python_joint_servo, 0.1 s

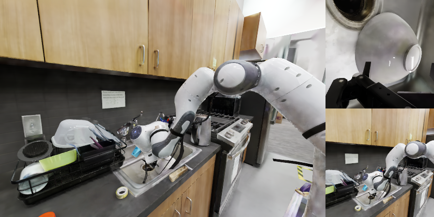R joints 15 45 7 -97 -61 124 -134, 651 106 94, 24 -62 -75, 23 -72 66, 88. Camera 60 539 558, 79 -58 -17, -59 -81 3
arm.servo_j([0.260, 0.789, 0.130, -1.696, -1.071, 2.156, -2.342])
arm.gripper.move(0.088)

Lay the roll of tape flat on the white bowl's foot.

arm.servo_j([0.149, 0.603, 0.213, -1.788, -0.860, 2.129, -2.493])
arm.gripper.move(0.089)
